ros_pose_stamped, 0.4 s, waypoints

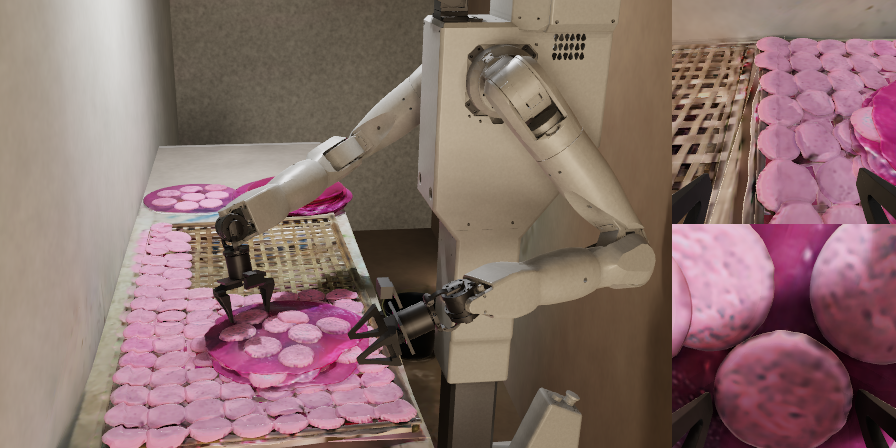R 567 67 59, -17 22 -96, 93 37 -8, 89. L 361 474 179, 92 4 -38, 4 -100 0, 89. Camera 547 1796 909, -10 -93 -34, -99 11 0
right_pose: {position: {x: 0.5669, y: 0.0673, z: 0.0587}, orientation: {x: -0.560, y: -0.817, z: -0.043, w: 0.133}}
right_gripper: {position: 0.0892}
left_pose: {position: {x: 0.3611, y: 0.4741, z: 0.1786}, orientation: {x: -0.831, y: -0.016, z: -0.556, w: 0.012}}
left_gripper: {position: 0.0892}

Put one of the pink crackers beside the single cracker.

right_pose: {position: {x: 0.5665, y: 0.0679, z: 0.0582}, orientation: {x: -0.560, y: -0.817, z: -0.043, w: 0.133}}
right_gripper: {position: 0.0653}
left_pose: {position: {x: 0.3610, y: 0.4742, z: 0.1786}, orientation: {x: -0.831, y: -0.016, z: -0.556, w: 0.012}}
